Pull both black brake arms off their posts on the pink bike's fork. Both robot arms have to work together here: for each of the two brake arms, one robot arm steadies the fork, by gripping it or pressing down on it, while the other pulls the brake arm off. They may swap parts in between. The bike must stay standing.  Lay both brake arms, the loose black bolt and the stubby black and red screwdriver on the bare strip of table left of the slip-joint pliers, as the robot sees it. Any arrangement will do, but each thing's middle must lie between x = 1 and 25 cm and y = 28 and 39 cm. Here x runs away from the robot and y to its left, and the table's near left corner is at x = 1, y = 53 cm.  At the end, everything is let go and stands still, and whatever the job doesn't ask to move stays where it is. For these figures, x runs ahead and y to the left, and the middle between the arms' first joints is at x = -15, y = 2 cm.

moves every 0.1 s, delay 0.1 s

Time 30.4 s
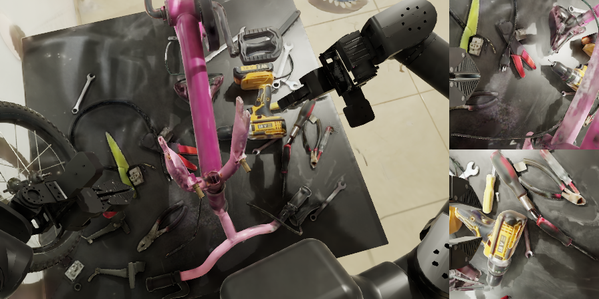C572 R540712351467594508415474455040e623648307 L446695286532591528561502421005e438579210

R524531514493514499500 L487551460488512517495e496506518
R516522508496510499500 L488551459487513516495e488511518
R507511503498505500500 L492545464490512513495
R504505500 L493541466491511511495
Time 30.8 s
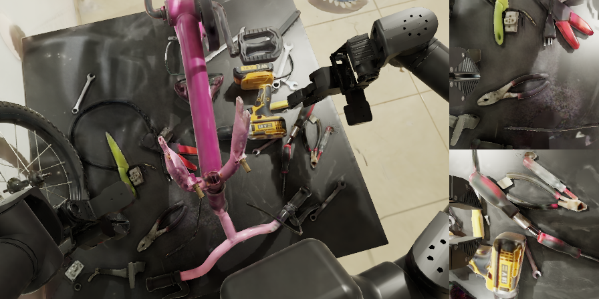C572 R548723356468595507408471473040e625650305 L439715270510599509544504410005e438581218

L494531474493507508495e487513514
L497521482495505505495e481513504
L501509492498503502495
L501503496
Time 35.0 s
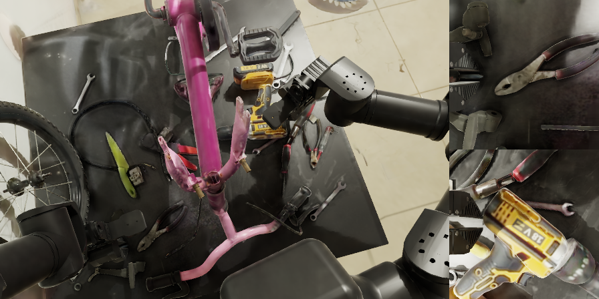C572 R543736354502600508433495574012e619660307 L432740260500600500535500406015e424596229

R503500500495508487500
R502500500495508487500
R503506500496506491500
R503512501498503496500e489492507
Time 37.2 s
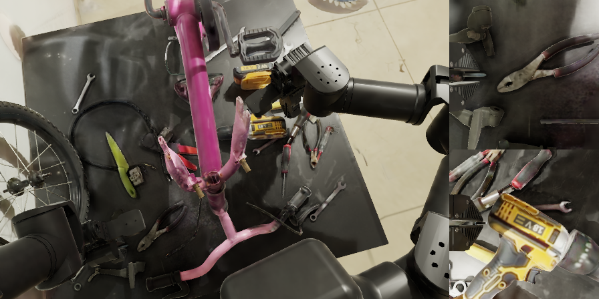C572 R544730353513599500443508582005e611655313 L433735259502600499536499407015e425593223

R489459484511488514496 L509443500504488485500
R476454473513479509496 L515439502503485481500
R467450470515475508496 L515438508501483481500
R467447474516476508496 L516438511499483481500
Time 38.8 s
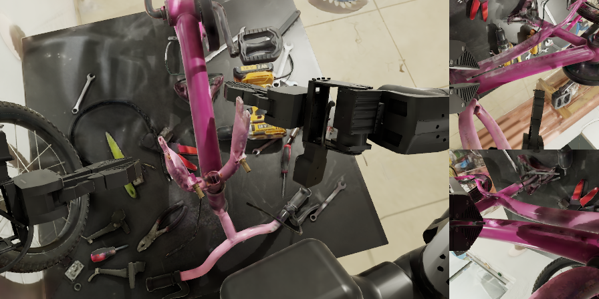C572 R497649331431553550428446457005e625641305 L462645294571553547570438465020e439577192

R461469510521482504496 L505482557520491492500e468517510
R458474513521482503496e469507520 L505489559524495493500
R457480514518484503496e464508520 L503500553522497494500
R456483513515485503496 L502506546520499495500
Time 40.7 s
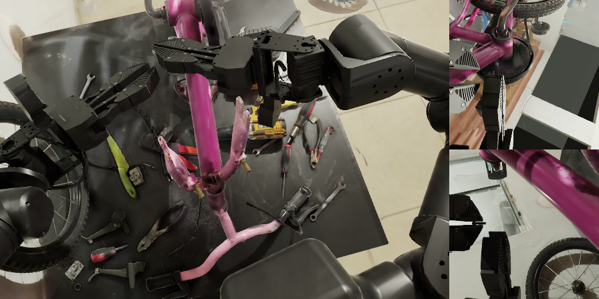C572 R468633339410526534460474412005e605642317 L468639334569514571569462439020e423591216

L509501509
L506499507
L503499504500500500480
L501501502500500500479
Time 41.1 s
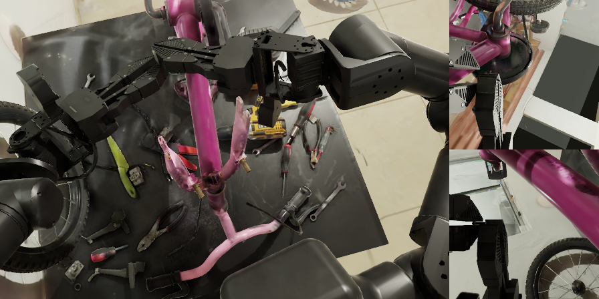C572 R468633339410526534459474412005e605642317 L471639337569514571570463439017e424591219

L499501501500500500487
hold
hold
hold
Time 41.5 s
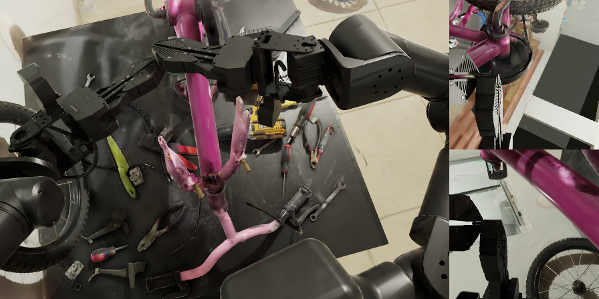C572 R468633339410526534459474412005e605642317 L471639337570514570570463438003e424591219

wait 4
R500500500500500499514
R500500500500500499510
R500499501500500500507
hold
hold
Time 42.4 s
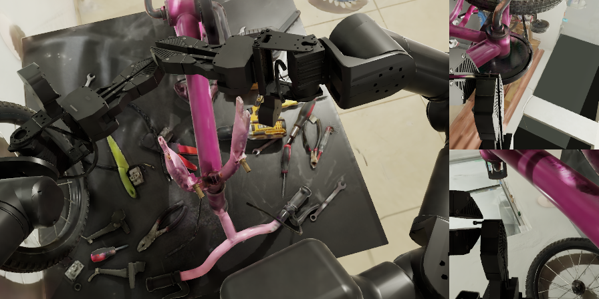C572 R468632339410526534459474412014e605641317 L471639337570514570570463438003e424591220

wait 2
R504495500
R509489499
R518484497
R525484494
R530485490 L497506492499500501497
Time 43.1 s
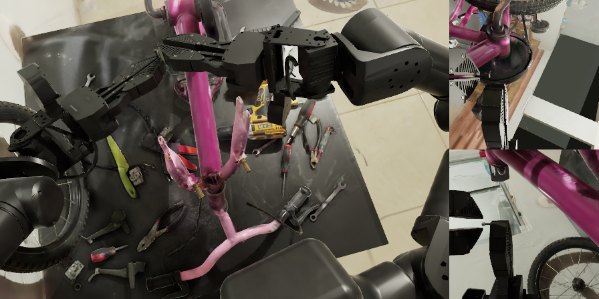C572 R474628337410527534459473413014e610640314 L471639337570514571570463438003e424591219

R532484489 L493512485499501503497
R533482490 L488522473499502505497
R533481490 L484530464499502506497
R525485493 L481538458496503508497
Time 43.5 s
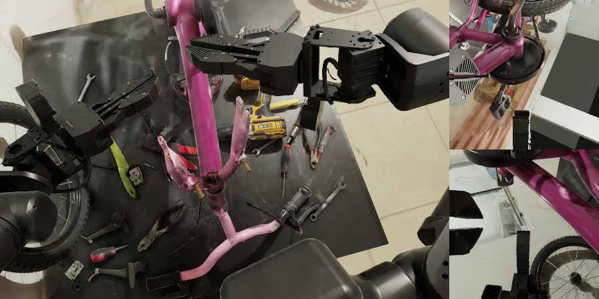C572 R487623333410527534459473413014e619637309 L467648327570520568571467437003e423590215

R518488495 L481542455495504511497
R509494496 L480541454494506516497
R503496498 L479541454492508519497
R500499498 L477538454491508521497e513486488
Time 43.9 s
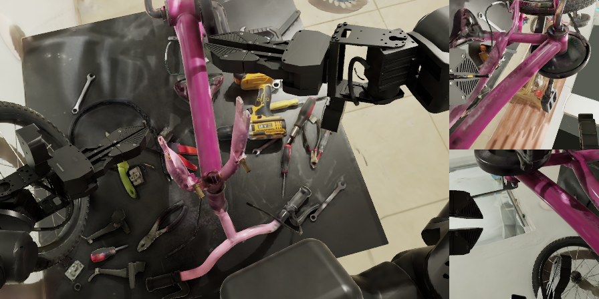C572 R492620332410527534459473413014e624636306 L460665310570538560570476433003e424589210

R500499498 L477538453491509522497e514487489
L477536453492510522497
L477536453492510522497
L478536453492510521497
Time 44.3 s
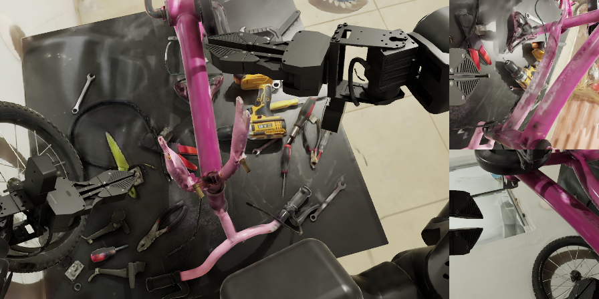C572 R492620332410527534459474413014e624636306 L450682290560567543565490425003e430583207

L479536453492510521497
L479536453492510520497e508494493
L480536452492510519497e503497491
L481536454492510518497
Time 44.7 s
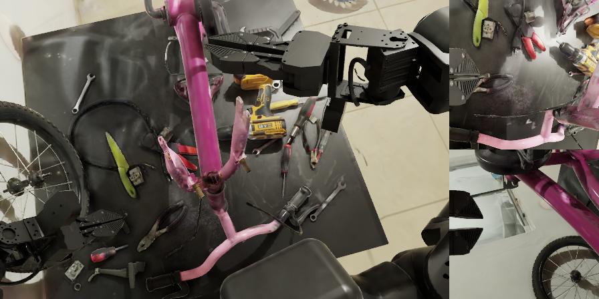C572 R492620332410527534459474413014e624636306 L441698269541588526554500416003e435580207

L482537453492511518497
L482538451491511517497e500500501
L483539450491511516497e495503500
L486538456493511515497
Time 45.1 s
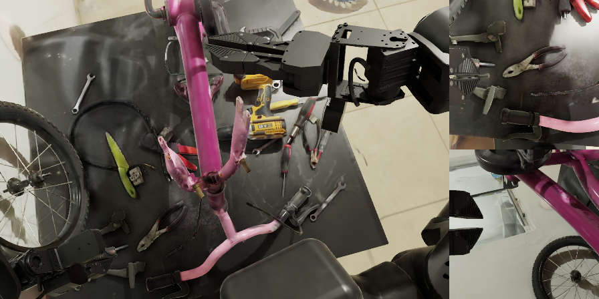C572 R492620332410527534459474413014e624636306 L431714249517598510539503408003e436579208

L488539456492510514497
L493539467494506509497e481515516
L499539481496504504497e470523513
L502534493
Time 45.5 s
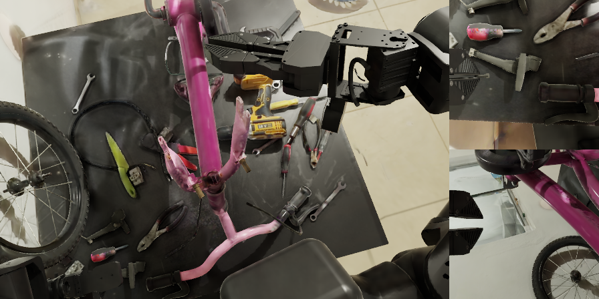C572 R492620332410527534459474413014e624636306 L424730235499600502528502404003e432583214

L504529497
L502521499
L502514500
L501507501
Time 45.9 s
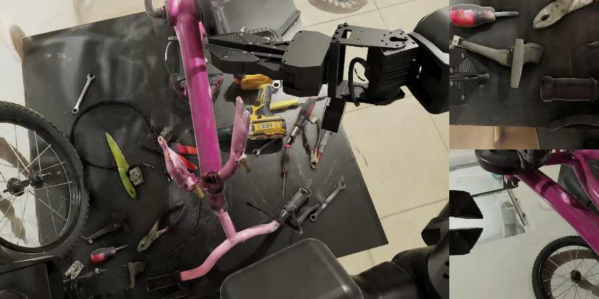C572 R492620332410527534459474413014e624636306 L425740234499600500526501403003e424591219

L500502501
hold
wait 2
L501500500500500500514
L501500500500500500509
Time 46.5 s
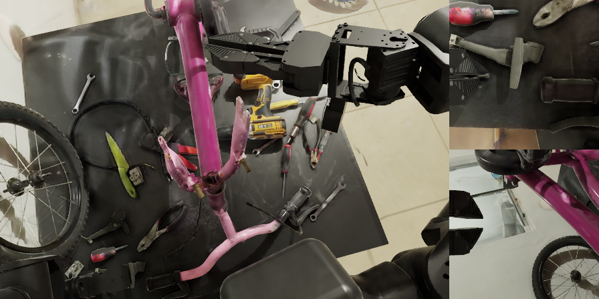C572 R492620332410527534459474413014e624636306 L425742234499600500526500403004e423592220

L500500500500500500506
hold
hold
hold
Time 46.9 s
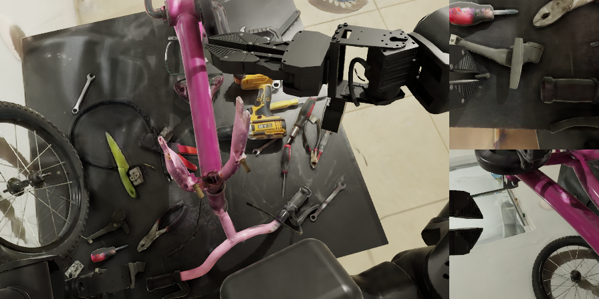C572 R492620332410527534459474413014e624636306 L425742234499600500526501403011e424591219

hold
L500489500
L500479500
L503467502500500500510
L506460502500500500510
L511456506501500501525e532471462
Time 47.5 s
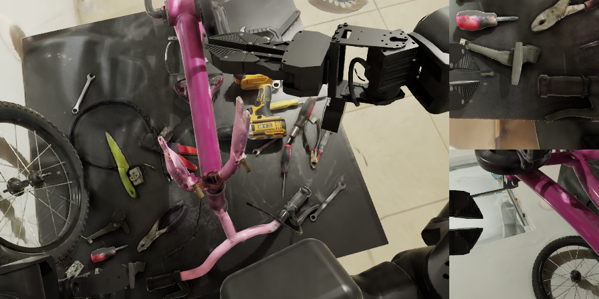C572 R492620332410527534459474413014e624636306 L426732234500600499526499403016e430585214

L516455507501499501521e533475456
L514464508502500500523
L509475506502501500515
L505488503501500500509
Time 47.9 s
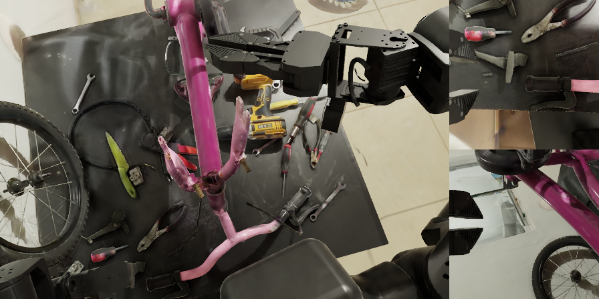C572 R492620332410527534459474413014e624636306 L431716235500600500527500404042e441576201

L502496502e499500490
Le495502492
hold
hold
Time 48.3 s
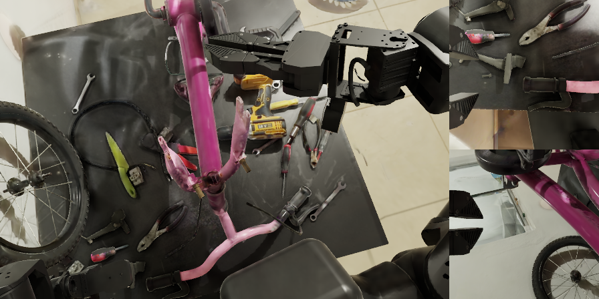C572 R492620332410527534459474413014e624636306 L432714236500600500527500404048e442575197

hold
hold
hold
hold
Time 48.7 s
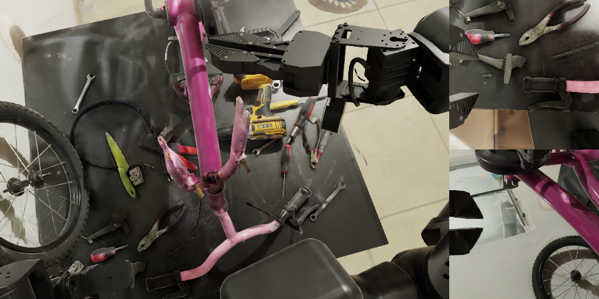C572 R492620332410527534459474413014e624636306 L432714236500600500527500404048e442575197

hold
hold
hold
hold
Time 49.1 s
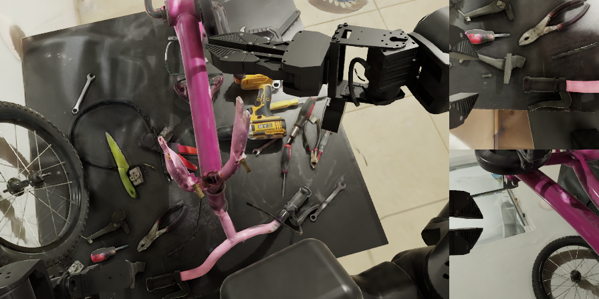C572 R492620332410527534459474413014e624636306 L432714236500600500527500404048e442575197

hold
hold
hold
hold
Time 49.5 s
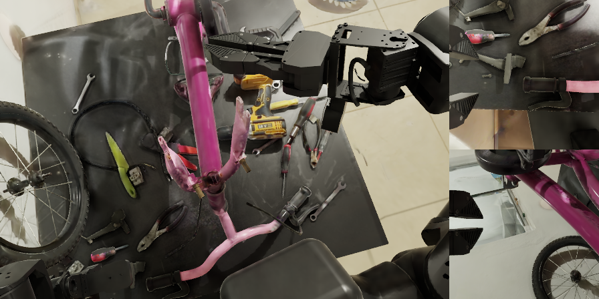C572 R492620332410527534459474413014e624636306 L432714236500600500527500404048e442575197

done
